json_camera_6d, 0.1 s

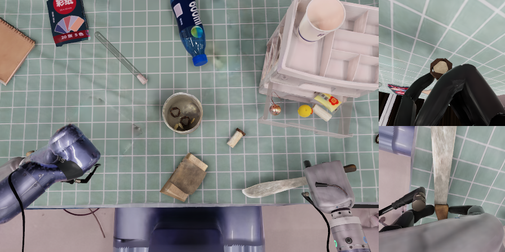R 318 133 721, 7 6 100, -26 -96 8, 22, tips 2 96 116, -12 117 143, -13 78 80, -33 85 79, -50 86 72. L -411 90 747, -16 -45 88, -89 44 6, 21, tips 13 95 115, 35 116 141, 29 86 80, 43 86 70, 61 88 61. Camera 801, -2 -11 -99
{"right": {"position": [0.318, 0.133, 0.721], "rotation": [-0.962, 0.268, 0.048, -0.264, -0.962, 0.077], "gripper": 0.022, "thumb": [0.002, 0.096, 0.116], "index": [-0.012, 0.117, 0.143], "middle": [-0.013, 0.078, 0.080], "ring": [-0.033, 0.085, 0.079], "little": [-0.050, 0.086, 0.072]}, "left": {"position": [-0.411, 0.090, 0.747], "rotation": [0.418, 0.775, 0.474, -0.894, 0.443, 0.063], "gripper": 0.021, "thumb": [0.013, 0.095, 0.115], "index": [0.035, 0.116, 0.141], "middle": [0.029, 0.086, 0.080], "ring": [0.043, 0.086, 0.070], "little": [0.061, 0.088, 0.061]}}

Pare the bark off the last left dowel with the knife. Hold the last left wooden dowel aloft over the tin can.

{"right": {"position": [0.289, 0.118, 0.704], "rotation": [-0.899, 0.415, 0.137, -0.419, -0.908, 0.000], "gripper": 0.000, "thumb": [0.002, 0.096, 0.116], "index": [-0.012, 0.117, 0.143], "middle": [-0.013, 0.078, 0.080], "ring": [-0.033, 0.085, 0.079], "little": [-0.050, 0.086, 0.072]}, "left": {"position": [-0.367, 0.066, 0.750], "rotation": [0.485, 0.686, 0.543, -0.872, 0.424, 0.243], "gripper": 0.000, "thumb": [0.013, 0.095, 0.115], "index": [0.035, 0.116, 0.141], "middle": [0.029, 0.086, 0.080], "ring": [0.043, 0.086, 0.070], "little": [0.061, 0.088, 0.061]}}
